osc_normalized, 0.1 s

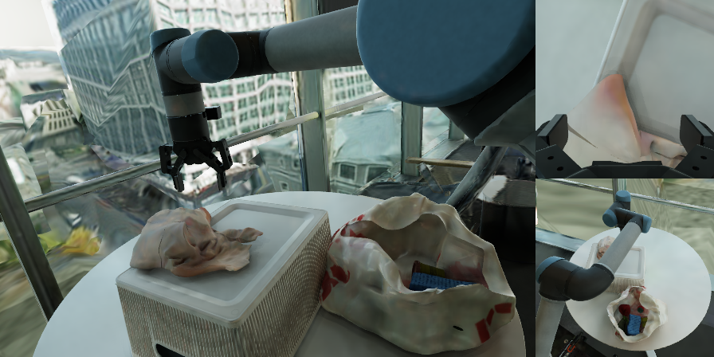R 785 212 250, 0 0 -100, -69 -73 0, 85. Camera 170 422 471, 81 -49 -33, -55 -82 -12

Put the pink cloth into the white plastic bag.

[0.000, 0.000, 0.000, 0.001, 0.001, 0.004, -1.00]
